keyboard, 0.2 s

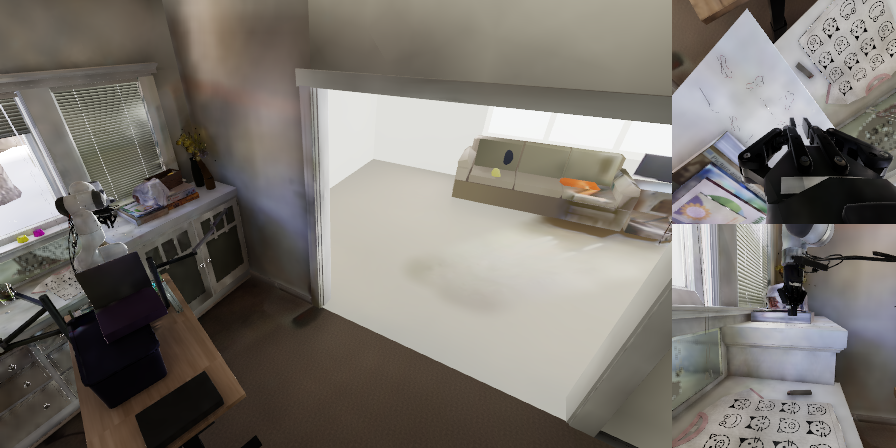R -1626 1209 1933, 0 100 -1, -95 -1 -32, 20. Camera 1477, 0 52 85, 100 0 0

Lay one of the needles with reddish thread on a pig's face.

> w1
